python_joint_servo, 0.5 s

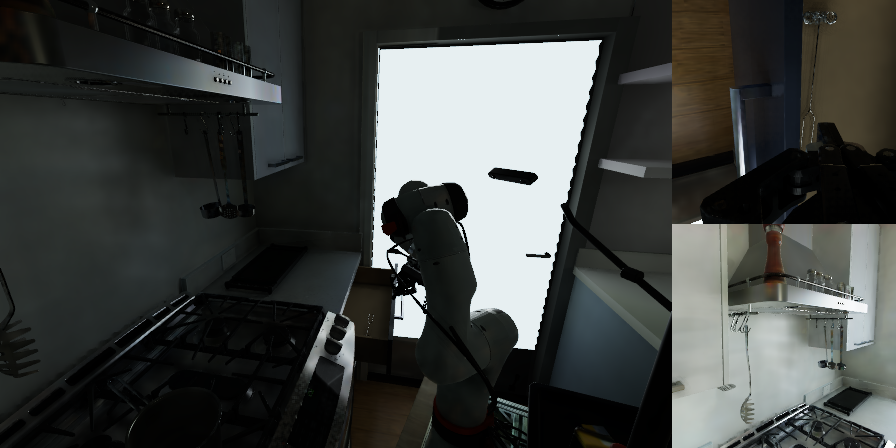R joints -30 28 -36 -115 58 126 -32, 349 -501 3, 43 15 -89, 84 28 46, 0. Camera -59 660 694, 49 -82 -30, -86 -51 0
arm.servo_j([-0.517, 0.490, -0.632, -2.002, 1.018, 2.193, -0.559])
arm.gripper.move(0.000)

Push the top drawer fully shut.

arm.servo_j([-0.867, 0.630, -0.535, -1.893, 1.274, 1.845, -0.889])
